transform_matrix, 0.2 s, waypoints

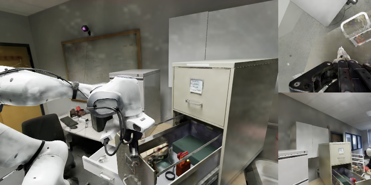R 196 -275 406, 3 -5 -100, 81 59 -1, 0. Camera -171 -547 806, 81 53 -24, 54 -84 -4
matrix: -0.589 0.808 0.025 0.196 0.807 0.589 -0.050 -0.275 -0.055 -0.009 -0.998 0.406; gripper: 0.000

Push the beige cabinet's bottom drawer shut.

matrix: -0.647 0.755 0.107 0.268 0.746 0.656 -0.116 -0.305 -0.158 0.005 -0.987 0.407; gripper: 0.001
